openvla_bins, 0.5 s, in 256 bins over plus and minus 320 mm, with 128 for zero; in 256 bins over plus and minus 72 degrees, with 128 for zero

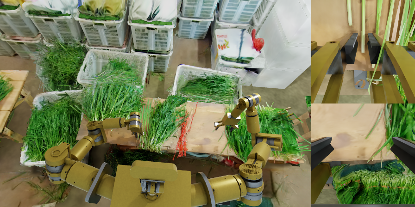R 487 195 1353, -1 53 85, 99 10 -5, 91. L -138 258 1470, -3 50 87, 100 7 -1, 17. Camera 1420, 3 -50 -86

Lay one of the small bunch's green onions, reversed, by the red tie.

128 128 128 128 128 128 254 128 129 128 128 128 128 47
